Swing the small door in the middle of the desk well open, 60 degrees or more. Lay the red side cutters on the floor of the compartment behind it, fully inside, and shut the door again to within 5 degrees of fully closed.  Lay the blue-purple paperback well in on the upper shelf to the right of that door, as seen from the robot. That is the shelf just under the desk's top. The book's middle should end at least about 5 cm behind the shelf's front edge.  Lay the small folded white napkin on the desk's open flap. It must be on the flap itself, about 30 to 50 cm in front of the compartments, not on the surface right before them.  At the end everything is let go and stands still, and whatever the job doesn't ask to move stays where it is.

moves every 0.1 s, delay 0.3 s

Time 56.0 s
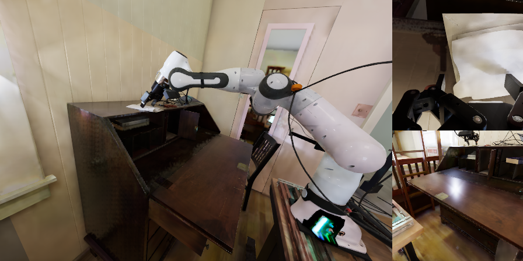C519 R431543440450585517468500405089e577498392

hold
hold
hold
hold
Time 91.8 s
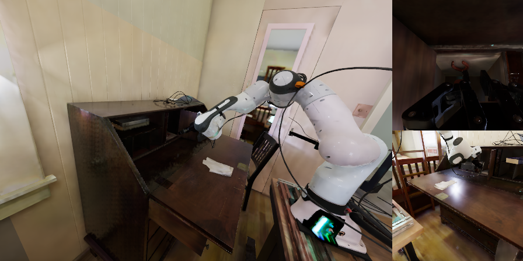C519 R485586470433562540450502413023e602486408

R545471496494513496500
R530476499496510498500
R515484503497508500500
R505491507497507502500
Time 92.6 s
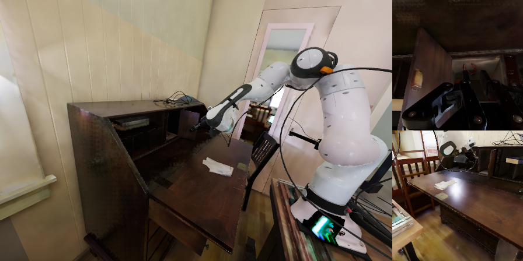C519 R503577465442569543442503418023e608468395

R493494506
R495497504
R497499502
hold
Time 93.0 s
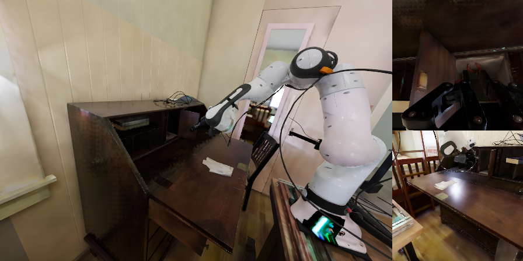C519 R503576467443569545439500421023e607468394

R501503500
R501503500
R500502500
hold
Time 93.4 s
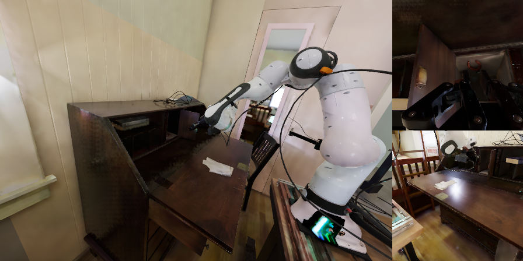C519 R502575467442569544439500421023e607468394

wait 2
R513501509500502500540
R525501518500503500540
R532501523500504500540
R538501525500505500540
R539501523500504500540
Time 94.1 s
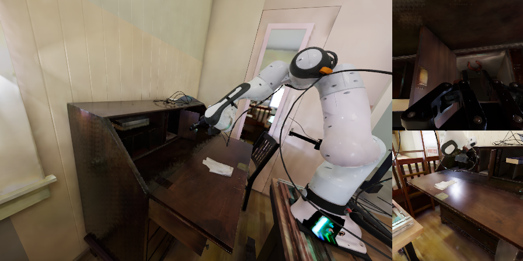C519 R504575469443569545438500422034e608468395

R536500518500503500538
R536499519500503500529
R535498520499503500520
R532498518499503500512
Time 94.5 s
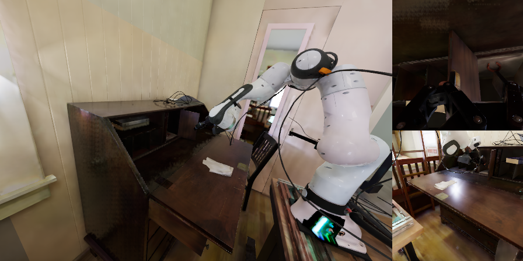C519 R515576479447569549433501426068e612468397

R529497523
R525497527499502501500
R520497528
R513497535
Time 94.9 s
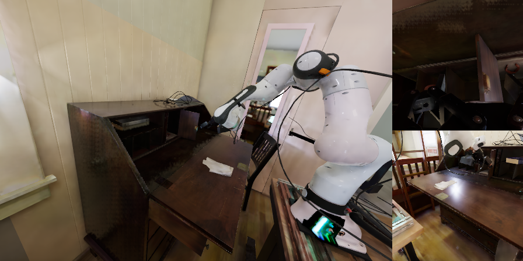C519 R526576488450570551429501429088e617468400

R506497540
R501498542
R501500546
R502501549
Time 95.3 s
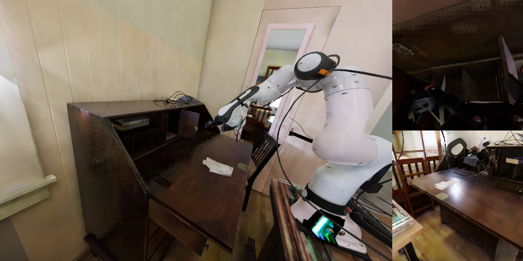C519 R533575497451571551428501431088e622469402

R502502548
R500502535
R498502522502498500500
R481502512502498499500
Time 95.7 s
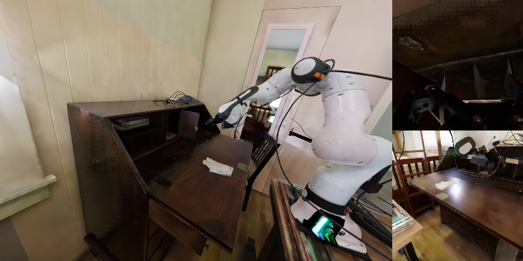C519 R535575510451571551427498431088e623472407

R466501508502497499500
R466500506502498499500
R459500506
R458501507
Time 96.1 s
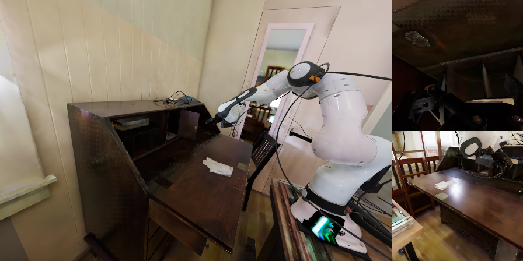C519 R533575514451571551428499431088e621475409

R467502508
R471502502
R475503496
R484504485
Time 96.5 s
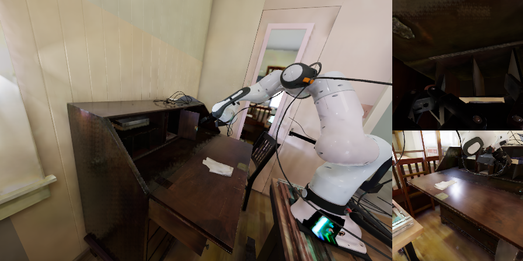C519 R520575514450570551429501429088e612478407

R490503476
R493502466501500501500
R497501457
R500499458
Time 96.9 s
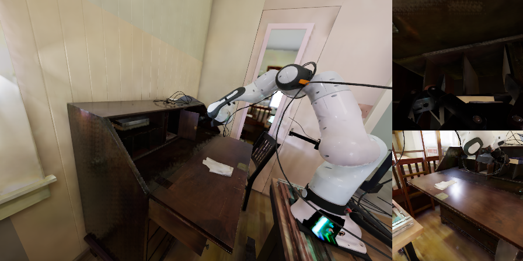C519 R514575511450570550429500429088e608478405

R495497455501500501500
R490495454502499502500
R490495460502499502500
R485496460502498502500
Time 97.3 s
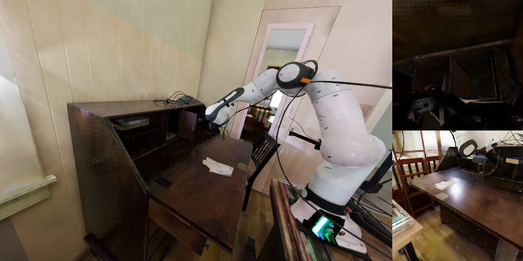C519 R510577501449570550430500429088e605477403

R480496461502498502500
R482496467502498502500
R476496469502498503500
R472496472502498503500
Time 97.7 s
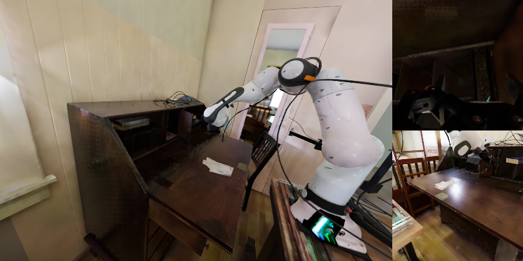C519 R504577491446568550432500426088e603475400

R476497478502499503500
R470498483502499503500
R464498488503498503500
R470499495503499502500
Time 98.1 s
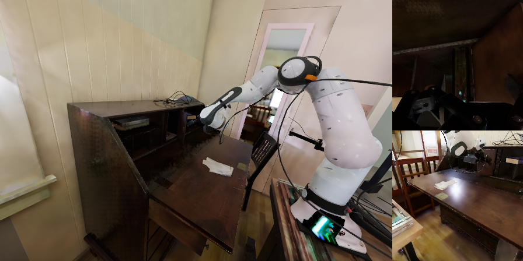C519 R496576482443567548435500424088e599475397

R468501500503499502500e477516495
R466503504503499502500
R465504507502499502500
R464504507502498502500
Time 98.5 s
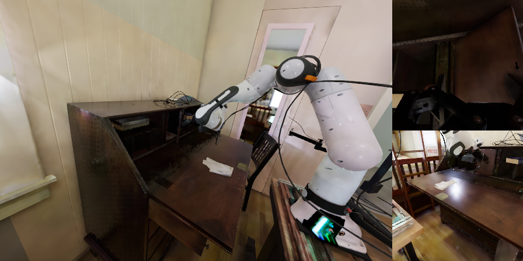C519 R487575477441565548437500423088e595477394

R467504509502498502500
R470504511502498502500
R473504512
R475505512
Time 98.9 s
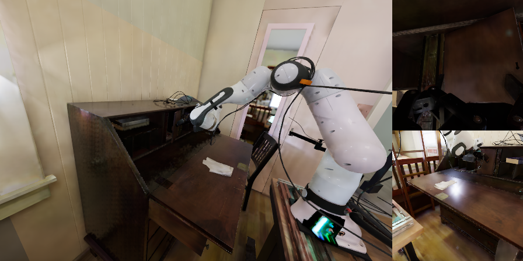C519 R478574477440563548438500422088e589481392

R482505510
R488505507
R493505505
R496505504
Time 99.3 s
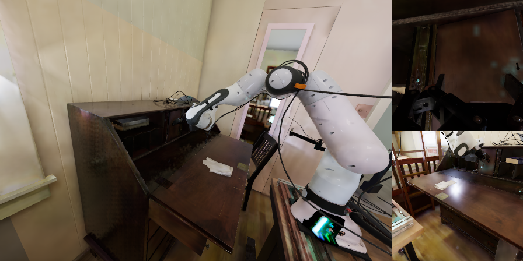C519 R472574480438563548439501421088e586484393

R497504504
R497504503
R510500494
R523496486
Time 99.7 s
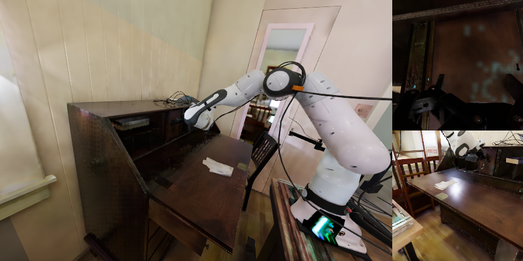C519 R471575480438562548439501421088e585486393

R528493482
R537484475
R542476470
R544471467
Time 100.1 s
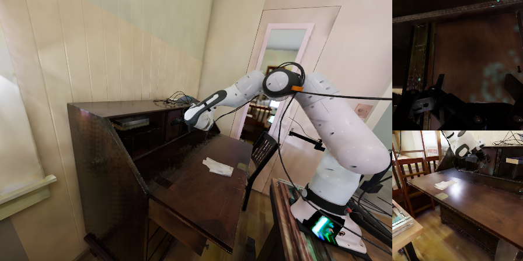C519 R472576480438562549438500422088e586485393

R537475470
R544468465
R552460459
R545466464
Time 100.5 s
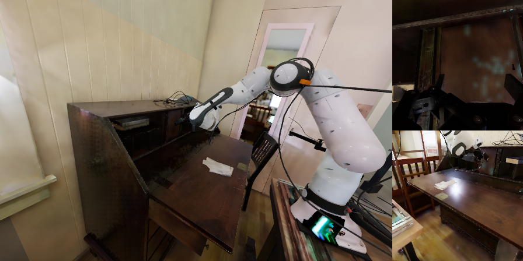C519 R480571476438561549438500422088e592478392

R536476471
R526487478
R517495482
R512498486
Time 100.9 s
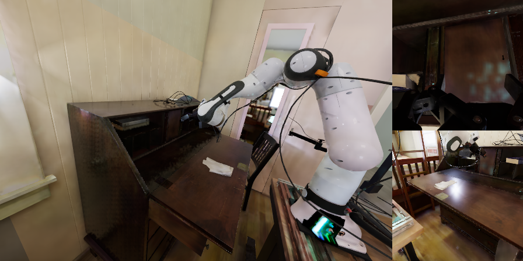C519 R489562470438561549438499422088e599469389

R510497488
R509496491
R508497493
R505498496
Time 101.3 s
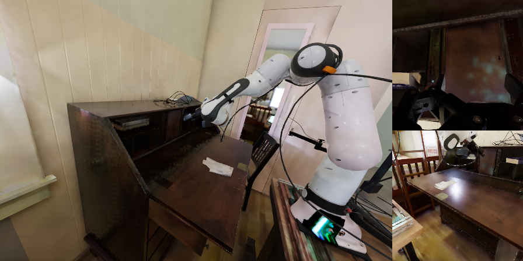C519 R491561468438562548438500421088e602466387

R502499498
hold
R498501501
R498501502
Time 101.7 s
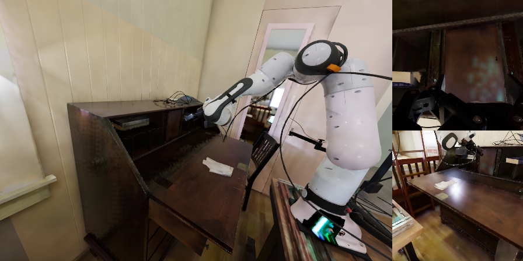C519 R494560466438562548439501421088e604464386

R498501502
R498501502
R498501502
R498501502
R498501502
R498501502
R498501502
R498501502
R498501502
R498501502
R498500502
R498500502
R498500501
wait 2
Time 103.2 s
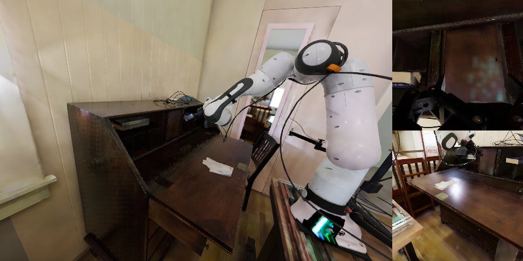C519 R493560466438562548439500421088e604464386

hold
hold
hold
hold
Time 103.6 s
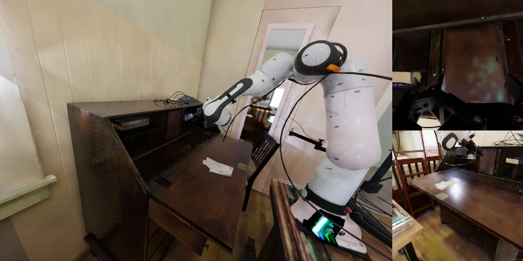C519 R493560466438562548439500421088e604464386

hold
hold
hold
hold
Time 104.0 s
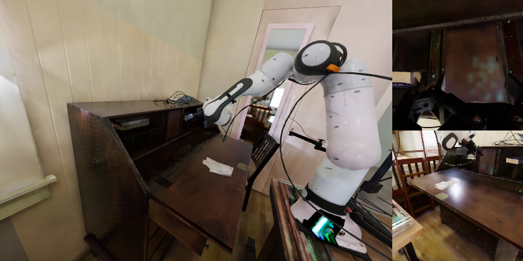C519 R493560466438562548439500421088e604464386

hold
hold
hold
hold
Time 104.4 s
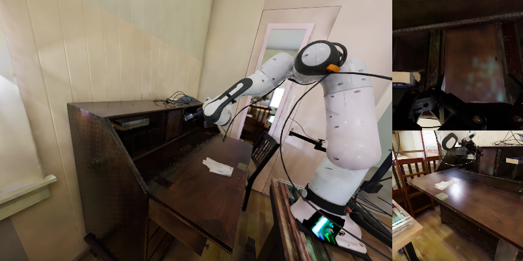C519 R493560466438562548439500421088e604464386

done
